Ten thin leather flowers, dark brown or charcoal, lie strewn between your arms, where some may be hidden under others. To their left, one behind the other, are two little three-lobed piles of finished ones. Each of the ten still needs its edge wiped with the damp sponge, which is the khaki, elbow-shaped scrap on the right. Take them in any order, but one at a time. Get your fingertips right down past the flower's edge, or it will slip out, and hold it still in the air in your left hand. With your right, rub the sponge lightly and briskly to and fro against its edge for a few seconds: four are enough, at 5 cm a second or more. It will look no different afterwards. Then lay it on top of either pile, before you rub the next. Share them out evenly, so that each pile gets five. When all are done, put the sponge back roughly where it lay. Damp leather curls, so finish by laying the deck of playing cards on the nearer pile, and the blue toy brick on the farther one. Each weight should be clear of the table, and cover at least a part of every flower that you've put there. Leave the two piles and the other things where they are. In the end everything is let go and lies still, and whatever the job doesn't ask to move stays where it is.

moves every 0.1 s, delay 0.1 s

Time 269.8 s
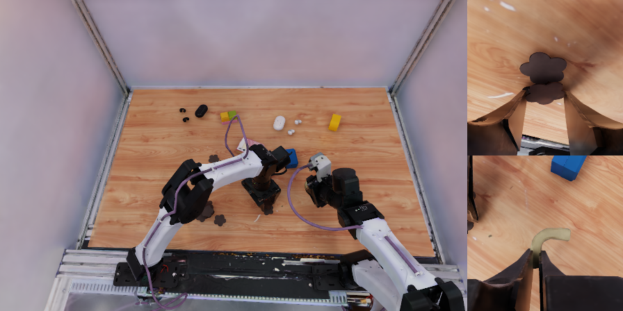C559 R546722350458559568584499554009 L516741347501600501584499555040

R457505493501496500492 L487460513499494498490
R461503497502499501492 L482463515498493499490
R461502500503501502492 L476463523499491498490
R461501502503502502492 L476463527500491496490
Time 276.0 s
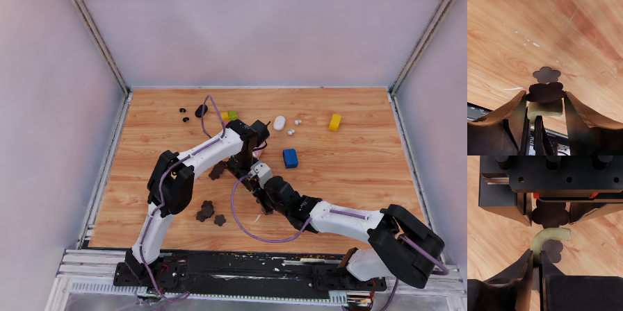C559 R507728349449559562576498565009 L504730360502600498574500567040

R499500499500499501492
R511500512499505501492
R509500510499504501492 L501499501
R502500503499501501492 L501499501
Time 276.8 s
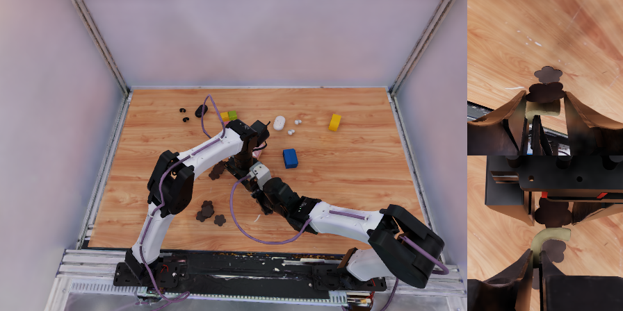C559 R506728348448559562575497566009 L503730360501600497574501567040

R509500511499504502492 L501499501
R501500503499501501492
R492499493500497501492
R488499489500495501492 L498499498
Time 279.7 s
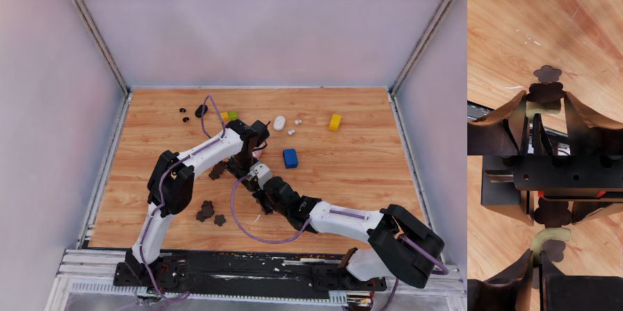C559 R507728348448560561575498566009 L504730360502600497574501567040

R500499502
R500499502
R500499502
R500499502
R500499502
R500499502
R500499502
R500499502
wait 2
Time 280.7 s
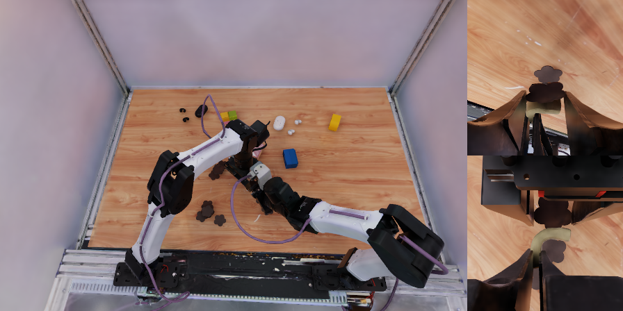C559 R507728349448559561575498566009 L503730360502600497574501567040

hold
R511498501500501500492 L491500505501501499490
R521496502500503500492 L480500510502502499490
R535494501500504500492 L469501518502503499490
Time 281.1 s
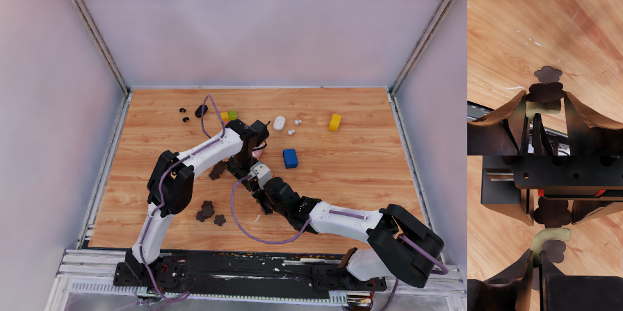C559 R507728349448559562576498565009 L503731360502600497575500566040

R545493499499504499492 L459500525503504499490
R544497494498502498492 L459496532506503498490
R544504489495500495492 L459494535507504498490
R546512484492499493492 L461495534508505498490
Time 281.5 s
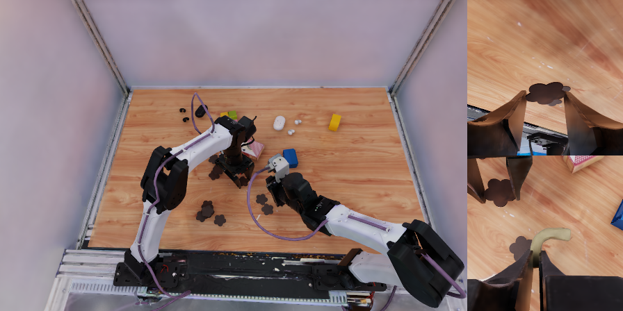C559 R519721354452551572583499556009 L494732365503600495576501565040

R546516482491498493492 L463496532507506498490
R547515481490498493492 L461499534507506499490
R543516480490497494492 L460500533507506499490
R538517479489496494492 L463502531507506499490
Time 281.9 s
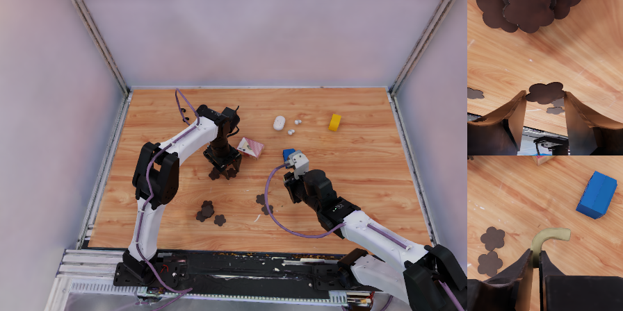C559 R533719356457550576586497550009 L484732373505600497578498563040

R527520477489494494492 L471502525506505500490
R521521476488494495492 L479508519506505500490
R516520476488494496492 L486512515505504500490
R516519477489495496492 L488516513505504500490
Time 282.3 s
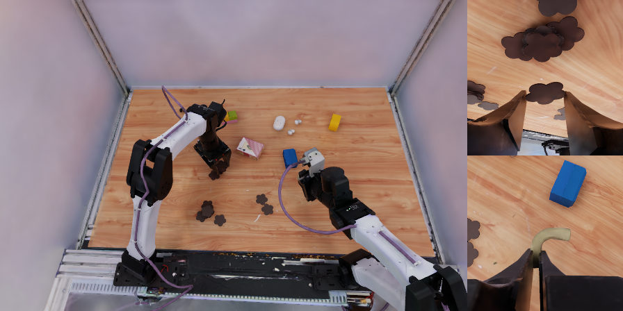C559 R543718356461551577588496548009 L477732378507600499580495560040

R514518479489495497492 L487518512504502501490
R511518479489495497492 L486519510503501502490
R508519479489494498492 L486518510503501502490
R503518479490494498492 L488516508502501502490
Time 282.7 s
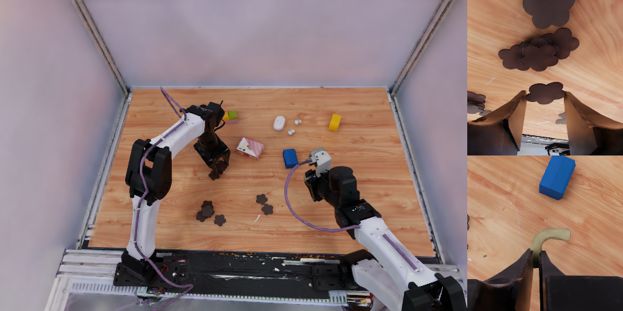C559 R548718356463552577589495546009 L476734380509600501582492557040

R500516479491494499492 L488518507502500502490
R497516479491494499492 L489520506
R498517479490494499492 L489519505501499503490
R497518480490494499492 L490518505501499503490
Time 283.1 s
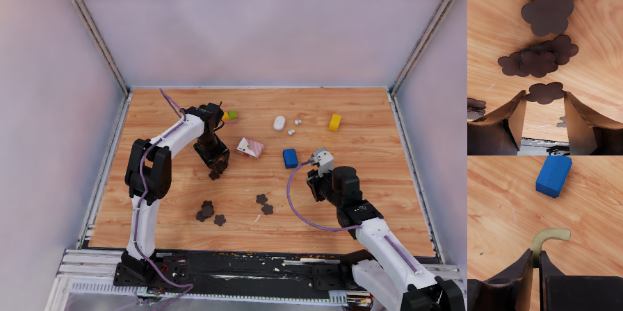C559 R549718356463552577588495546009 L476736381509600502582491556040

R497518480490495499492 L490517506501499503490
R498517482490496499492 L490517505501499503490
R499514484492497499492 L489517504500499503490
R501511489493498499492 L489516503500499503490
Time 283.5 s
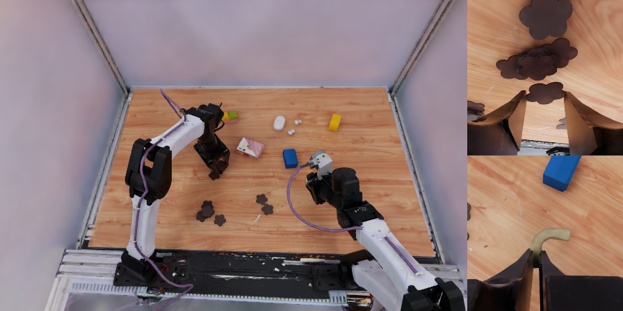C559 R548720353460555573587497550009 L476736381510599503582490556040

R501507492496499499492 L489515504500499503490
R501504496 L489515504500499503490
R501502499 L489515504500499503490
L490513503500499503490
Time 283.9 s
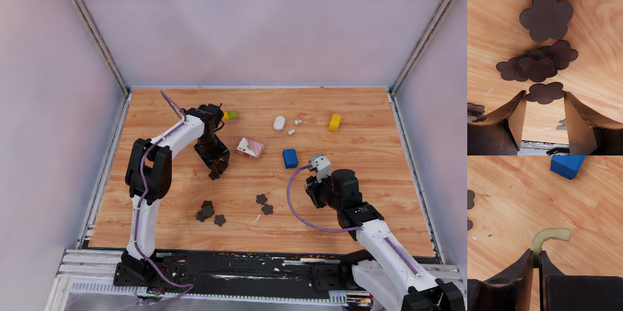C559 R548722350459559570586499552009 L475738381510600502582491556040

R500499502 L492508503501500503490
R501499502 L496503503
R501499502 L498499502
R501499502
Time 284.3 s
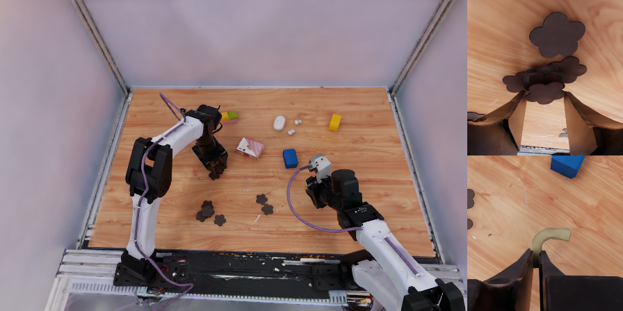C559 R548723350459559570586499552009 L473740382508600502582492557040

R500499502
R500499502 L500498499
R501499502 L501498499
R501499502 L501498499
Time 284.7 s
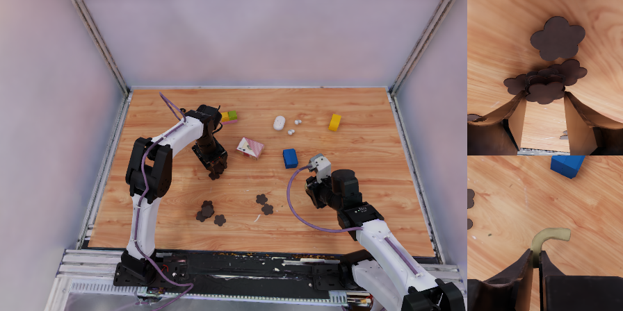C559 R548723350459559570586499552009 L473741382507600503582493556040

R501499502 L501498499
R500499502 L501498499
L501498499
L501498499
L501498499
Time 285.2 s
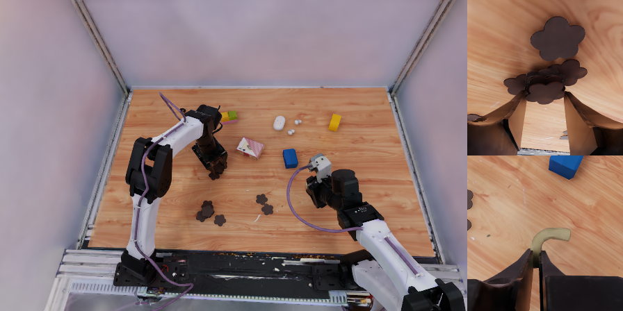C559 R548722351460559570586498551009 L473741382507600503582493556040

L501498499
hold
hold
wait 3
L500498501500499500515
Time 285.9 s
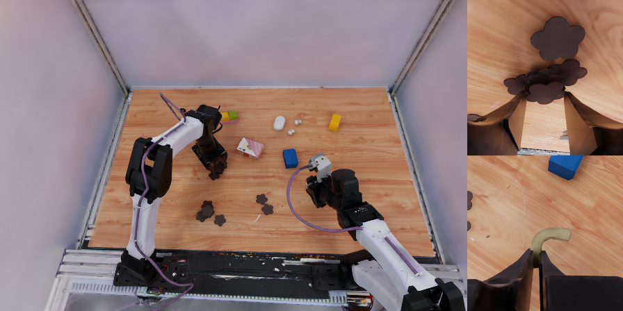C559 R548722351460558570586498551009 L473741382507600503582493556040

L500498501500499500515
L500499501500499500513
hold
L501499501
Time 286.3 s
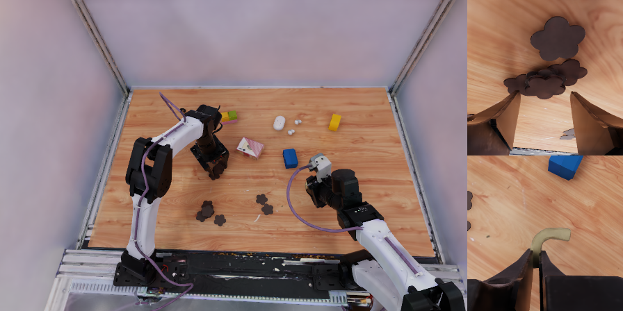C559 R548722351460558570586498551009 L473741382507600503582493556053

L501498501
hold
L502488500
L504476498
L514473489500497500500
L524472481501495500500
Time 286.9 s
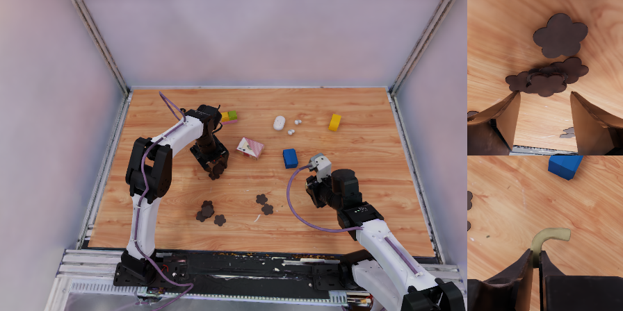C559 R548722351460558570586498551009 L473739382507600502582494558053

L530475475501495500500
L534482469500494500500
L532491465498493501500
L528498465497492503500
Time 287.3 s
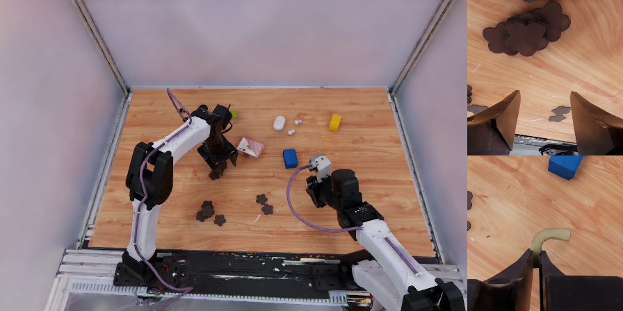C559 R548722351460558570586498551009 L483732376508600505580491560053

L530500466497491503500
L531499466498491502500
L530498467499491502500
L530498467499491502500
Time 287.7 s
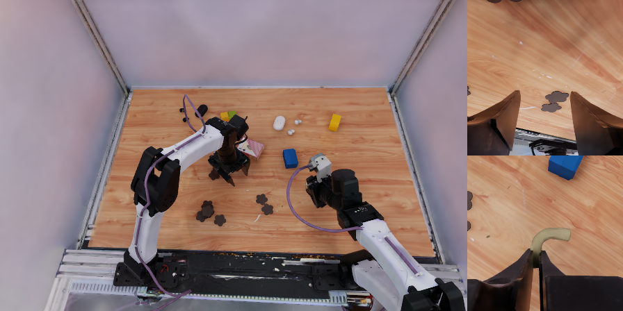C559 R548722351460558570586498551009 L494732364506600502576494565053

L531498468500491502500
L529499469499491502500
L529500468499490502500
L529500469499490502500
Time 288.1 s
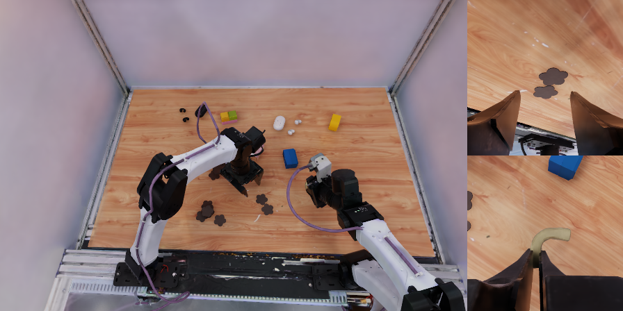C559 R548722351460558570586498551009 L503732356505600502572495569053

L527501471499491502500
L520501479499493502500
L516504484499493502500
L514508489500492502500
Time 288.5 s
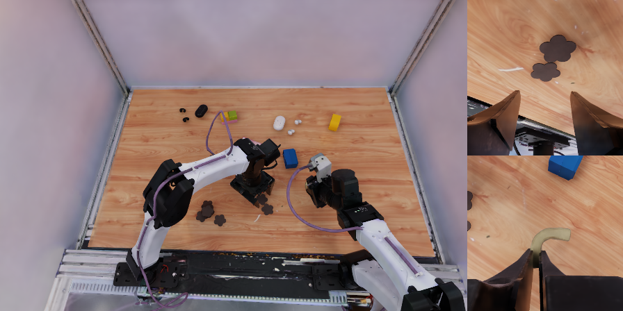C559 R548722351460558570586498551009 L511732347504600502568496573053

L513511490499493503500
L513513489499495503500
L511513492499496503500
L506516496499497503500
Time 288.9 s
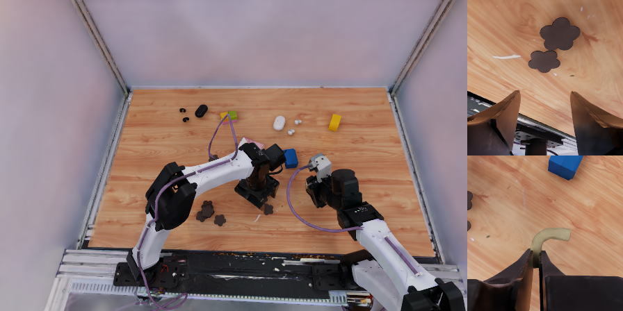C559 R548722351460558570586498551009 L514732344504600502564496577053

L503518499500498503500
L502519501
L502522500
L501525499
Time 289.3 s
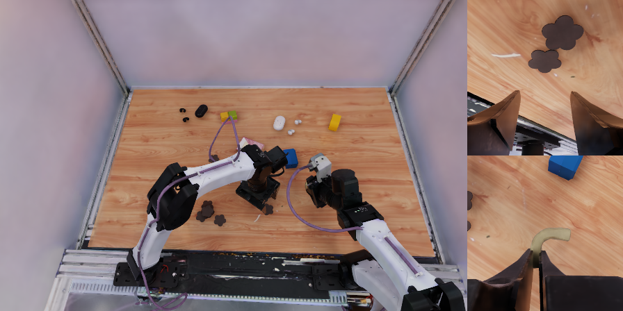C559 R548722351460558570586498551009 L515733343503600502562496579053

L500524498499501503500
L499523497498501503500
L499520497498501503500
L498519496498501503500
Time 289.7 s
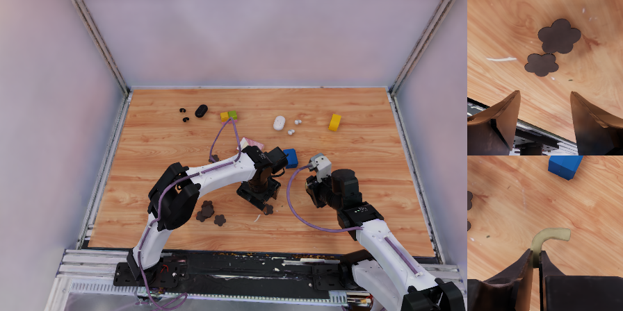C559 R548722351460558570586498551009 L516734344504600503561495579053

L498518496498501504500
L497518496498501504500
L498516496498501503500
L499510497
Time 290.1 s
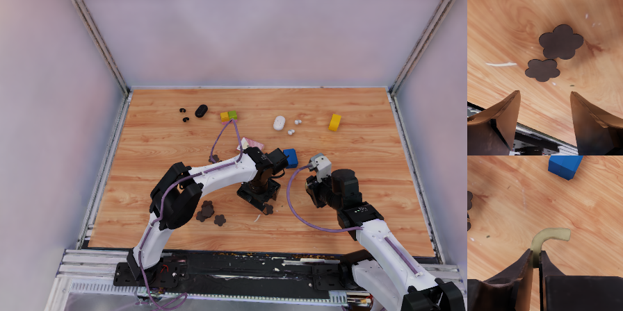C559 R548722351460558570586498551009 L515737344502600502562497579053

L500503498
hold
hold
hold
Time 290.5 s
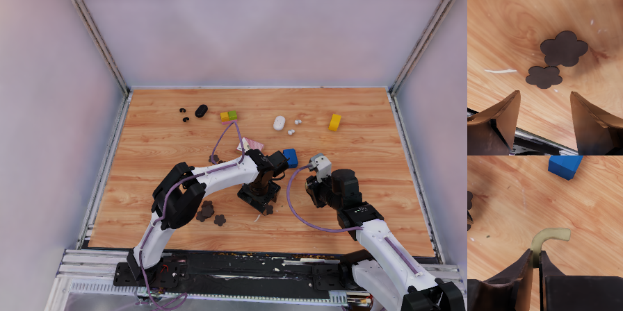C559 R548722351460558570586498551009 L516739343502600501562498579053

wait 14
L500502500
L499505499
L499508499
L501508500
L503506502
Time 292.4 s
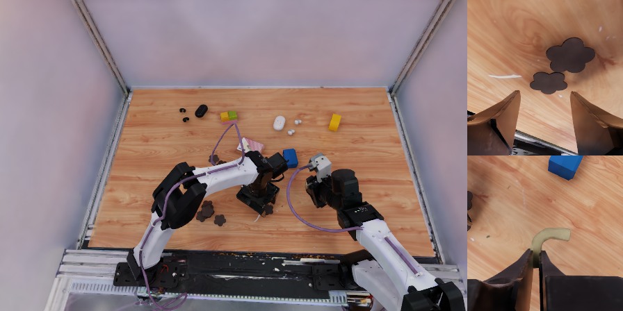C559 R548722351460558570586498551009 L514741342500600501562499578053

L504506502
L503506502
L502507501
L502506501
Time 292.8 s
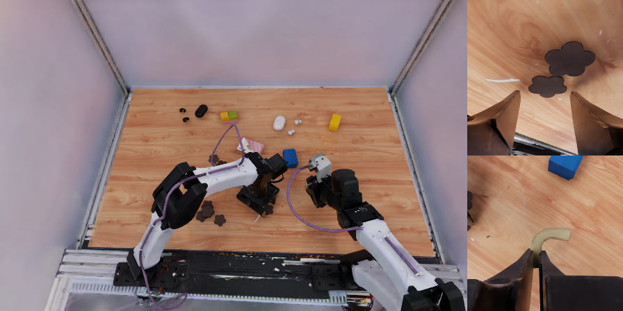C559 R548722351460558570586498551009 L515742343502600501562498578053

L502507501
L501507501
L501507500
L501507500
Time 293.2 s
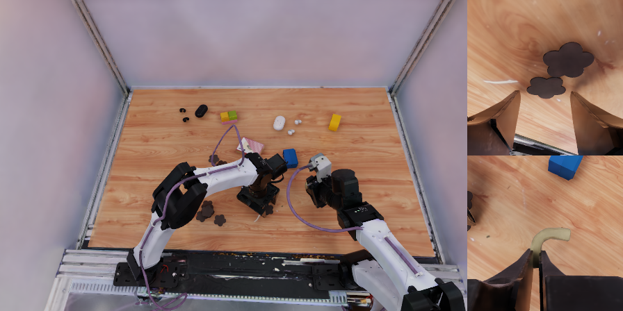C559 R548722351460558570586498551009 L515743343502600502562497578053

L501506500
L501505500
L501505500
L501505500
L500505500
L500505500
L500504499
L500502500
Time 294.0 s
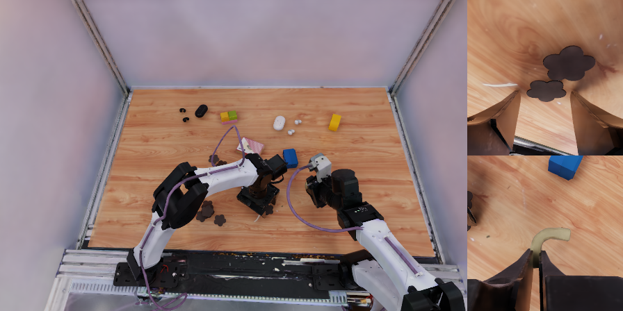C559 R548722351460558570586498551009 L515744343502600502562498578053

hold
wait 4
L501501500500500501474
L501501500500500501474
L501501501500500501481
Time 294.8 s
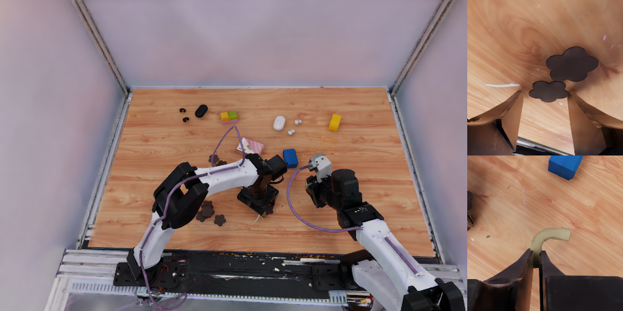C559 R548722351460558570586498551009 L515744342501600501562499578044

L500501501500500500488
L500501501501499500488
L500501501501500500488
L499489501
L499477501
R489502497499498500492 L499468501
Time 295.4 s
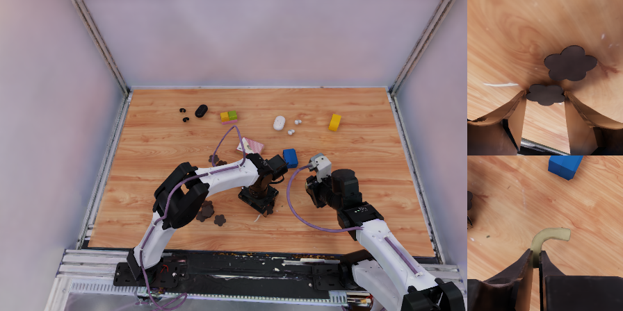C559 R548722351460558570586498551009 L515744342501600501562499578040

R478503495499497500492 L500459502
R465505493500496500492 L491460510500502500490
R458505493501496500492 L483461518500504499490
R463503497 L478465523500505499490
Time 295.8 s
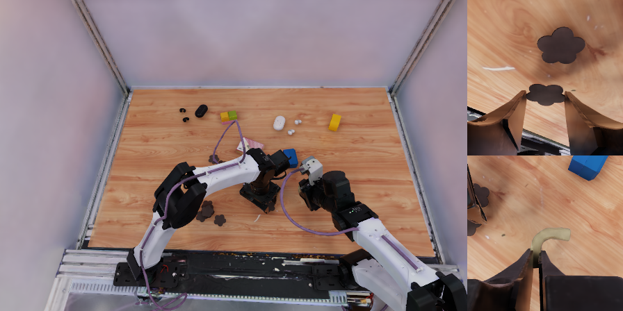C559 R539724347454561564581500558009 L516737344501600501564499577040

R464502500503501501492 L472470530500505498490
R464501501504502502492 L470472535500505498490
R462500502504502502492 L471474534500506497490
R459497504505502503492 L475476531500507497490
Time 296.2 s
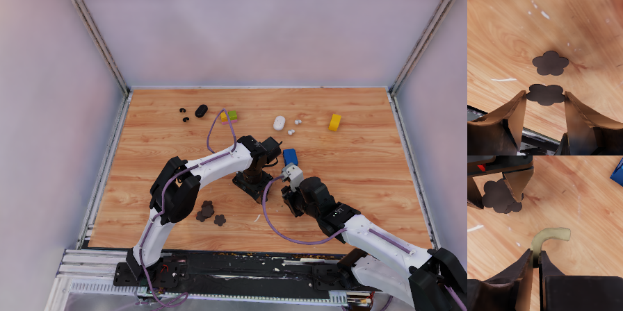C559 R527729343452564560578499563009 L508734354501600501566499575040

R460492508506502504492 L478480525499507497490
R462487511507503505492 L482484518499507497490
R466484512508503505492 L485488514498506498490
R476484512507503505492 L489489508498504498490
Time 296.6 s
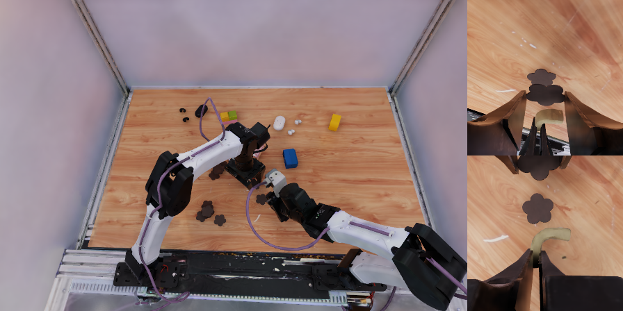C559 R517731342451564559576499565009 L503732361502600501571498571040

R480486514506502505492 L493488505498503498490
R483486516506502504492 L495487502
R482487516506501504492 L497487501
R482487515505501504492 L497487502
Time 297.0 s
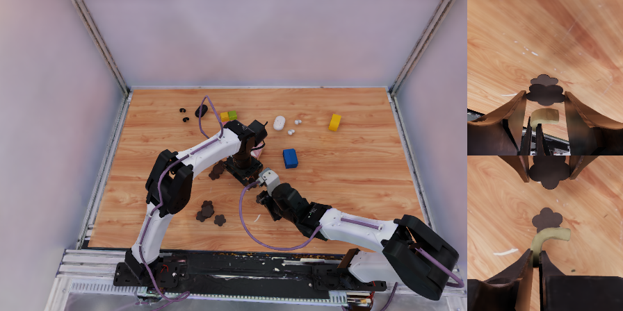C559 R513731343450563560576499565009 L502732362502600500573498569040

R483487513505500504492 L497488502
R483487512505500503492 L497489502
R483487511505499503492 L498491502
R483488510505499503492 L499493500
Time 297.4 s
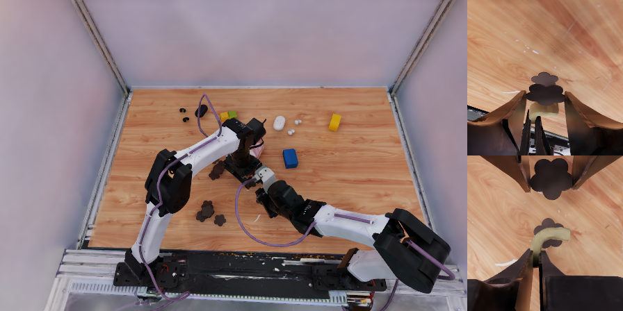C559 R511731346450563560576499565009 L502731362503600499572499569040

R486488509505500503492 L501493500
R489488507505500503492 L501495500
R491488507505500503492 L501495500
R492488507505500503492 L501495501
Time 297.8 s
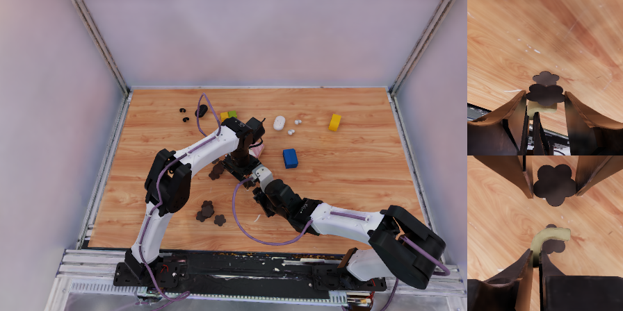C559 R509731346450563559576499565009 L501730362503600498572499569040

R492488507505500503492 L501495501
R492488507504500503492 L501495501
R493489506504500503492 L501495501
R495492505503500502492 L501496501
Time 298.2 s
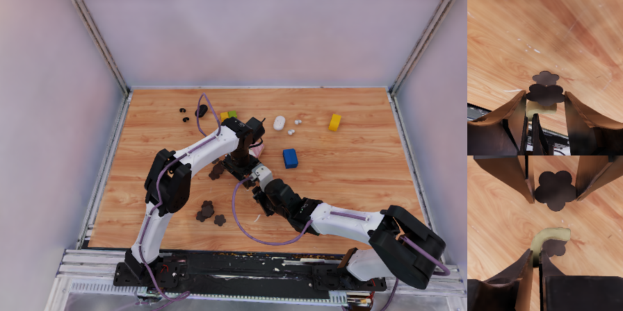C559 R508730347448561560576499565009 L501730362503600498572499569040

R498497502 L501498500
hold
hold
hold
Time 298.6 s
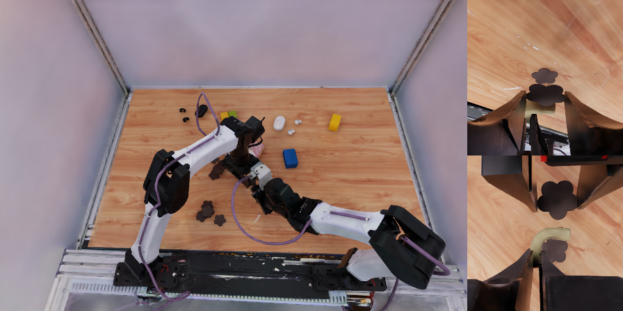C559 R507728348447558562576499565009 L502729362504600499572498569040

hold
R502501501 L505505494500501501490
R503501502500501499492 L509509489499503502490
R499501497500499499492 L509509489499503502490
R494501492500497500492 L508509489499503502490
R503501502499501500492 L505508493
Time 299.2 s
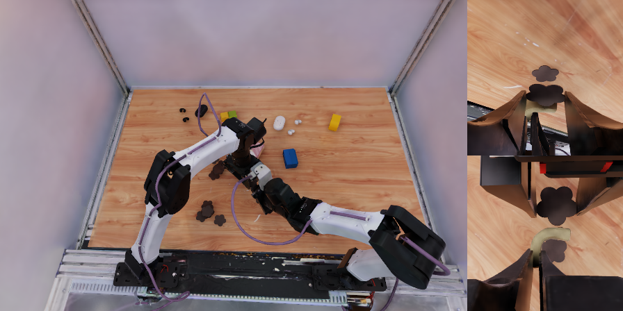C559 R506728348447558562575498566009 L503729360504600499574498567040

R514501513499506500492 L502509496
R512501511499505500492 L501509498
R504501503499502500492 L501509498
R493501491499497500492 L501508498
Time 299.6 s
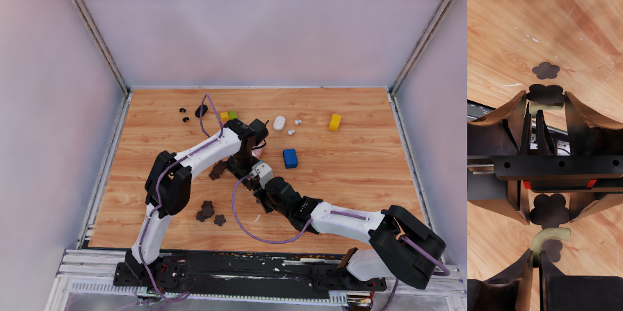C559 R508728350450558564578498563009 L504729360504600499574498567040

R487501485499494500492 L501508498
R499501498499499500492 L501508498
R514501513499506500492 L501508498
R512501511499505500492 L500508498
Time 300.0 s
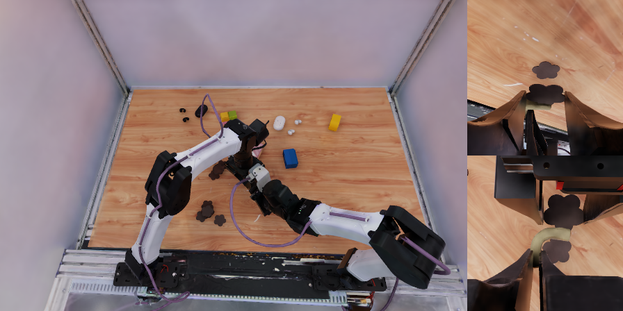C559 R506728347447558562575498566009 L504729360504600499574498567040

R504501503499502500492 L500508498
R493501491499497500492 L499507497
R489500487499495500492 L498507497
R498499498500499501492 L498505498
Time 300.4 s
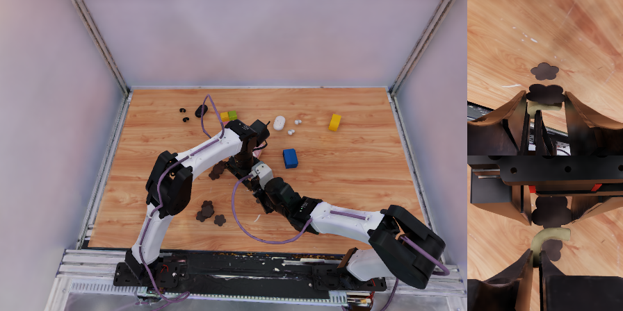C559 R508729348449559563577498564009 L504730360503600499574499567040

R510497513500505502492 L500502501
R507497511500504502492
R500497503500500502492 L501499502
R490497492500496502492
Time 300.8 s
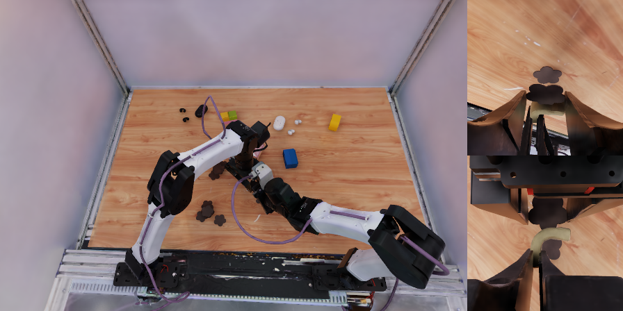C559 R509729349451560563577497563009 L504731359502600498574500567040

R485497487500494502492
R496497498500499502492
R510497513500505502492
R509497512500505502492
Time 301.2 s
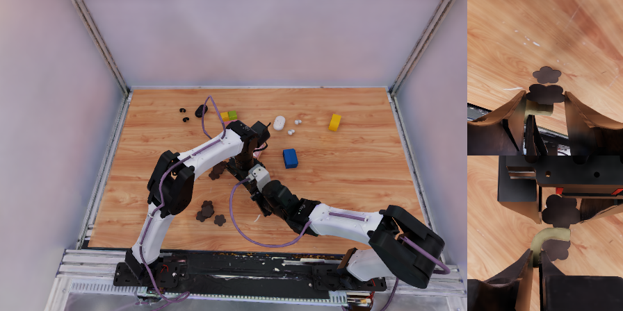C559 R506729347448560561575497566009 L504731360502600498574500567040

R502497504500501502492
R491498493500496502492 L498498498
R487497488500495502492 L498498498
R497497499500499502492 L498498498
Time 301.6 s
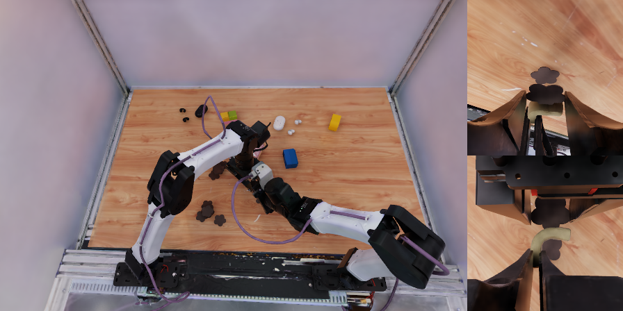C559 R508729349450559563577497564009 L504731360502600499574499567040

R509497512500504502492
R509498511500504502492
R501498503500501502492
R492498493500497501492 L499499498
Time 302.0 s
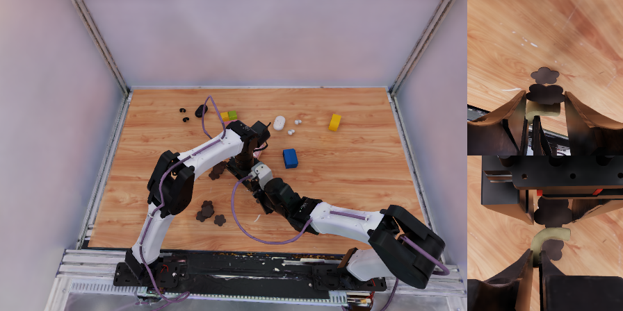C559 R508729349449559563577498564009 L504731360502600499574499567040

R488498489500495501492 L498499498
R499498500500500501492 L499499498
R511498512500505502492
R508498510500504502492 L502499502
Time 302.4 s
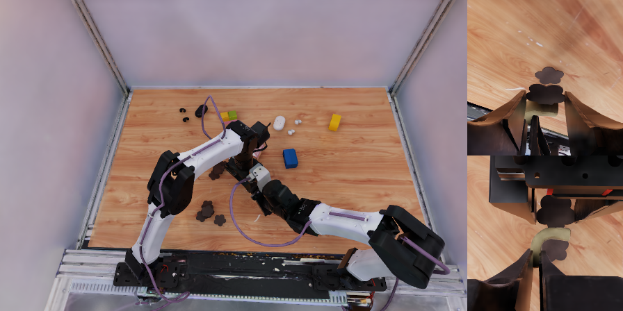C559 R507729347449559562576497565009 L503731359501600498574501567040

R501498502500501502492 L502499501
R493498494500497501492
R489498489500495501492 L499499498
R499498501500500501492 L499499498
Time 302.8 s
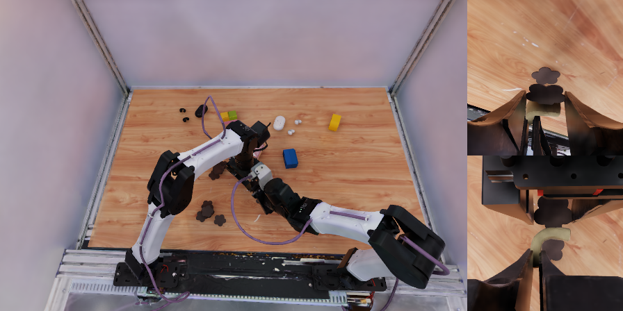C559 R507729348449559562576497565009 L504731360502600498574500567040

R511498513500505502492 L501498500
R509498511500504502492 L502498501
R501498503500501502492 L502498501
R493498494500498501492 L499498499
